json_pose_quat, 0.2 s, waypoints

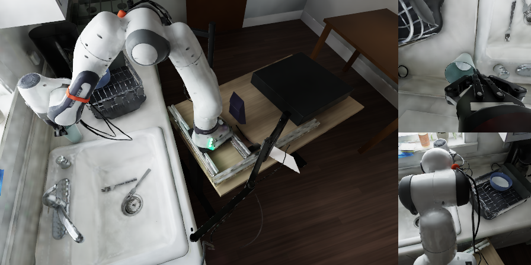R 607 -261 111, 14 -16 -98, 24 96 -12, 5. Camera 336 534 922, -28 -49 -82, -87 49 0
{"arm": {"position": [0.607, -0.261, 0.111], "rotation": [0.080, 0.117, 0.987, -0.069], "gripper": 0.005}}

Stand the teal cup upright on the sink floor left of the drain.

{"arm": {"position": [0.605, -0.259, 0.134], "rotation": [0.078, 0.117, 0.988, -0.068], "gripper": 0.000}}
